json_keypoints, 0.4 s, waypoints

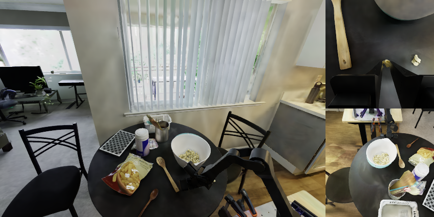R 380 191 46, 50 -4 -87, -7 -100 1, 13. Camera -83 519 810, 87 -25 -42, -27 -96 1
{"arm": {"points": [320.2, 196.7, 149.9, 381.0, 207.6, 45.7, 378.6, 175.2, 46.0]}}

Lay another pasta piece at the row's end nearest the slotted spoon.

{"arm": {"points": [325.6, 194.9, 125.5, 385.9, 205.4, 21.2, 384.0, 176.0, 21.3]}}
